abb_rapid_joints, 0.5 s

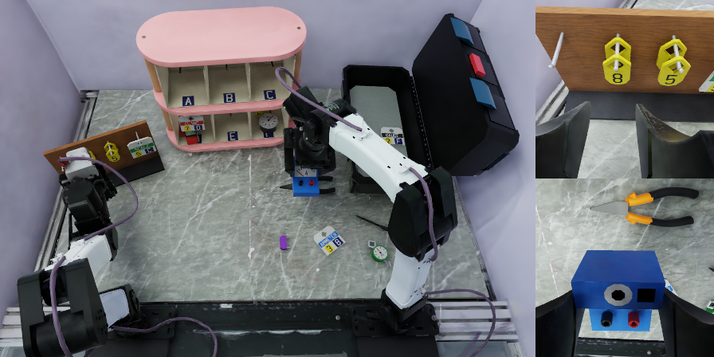R joints 31 105 94 -63 9 29, 334 -105 149, 33 3 -94, 2 -100 -2, 62. L joints 17 67 15 38 -7 -1, 329 425 132, 90 40 -19, 41 -91 0, 39. Camera -185 13 961, 52 -3 -85, -2 -100 2
T_ROB_R: MoveAbsJ [31.4,105.4,94.2,-62.8,8.5,29.3], vmax, fine, tool0;
T_ROB_R: g_MoveTo 62.4;
T_ROB_L: MoveAbsJ [16.6,67.0,14.9,38.4,-7.4,-1.1], vmax, fine, tool0;
T_ROB_L: g_MoveTo 39.3;

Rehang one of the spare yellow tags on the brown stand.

T_ROB_R: MoveAbsJ [40.4,112.2,96.0,-59.0,12.7,40.2], vmax, fine, tool0;
T_ROB_R: g_MoveTo 21.5;
T_ROB_L: g_MoveTo 40.2;
